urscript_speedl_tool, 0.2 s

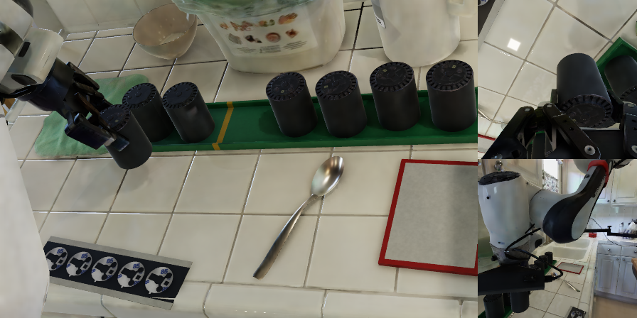R -378 590 687, 33 94 13, -28 -3 96, 61. Camera 708, -23 70 68, 95 31 0

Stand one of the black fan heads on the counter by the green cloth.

speedl(in_tool([0.086, 0.034, -0.029, 0.00, -0.01, 0.00]), a=5)
rq_move(197)
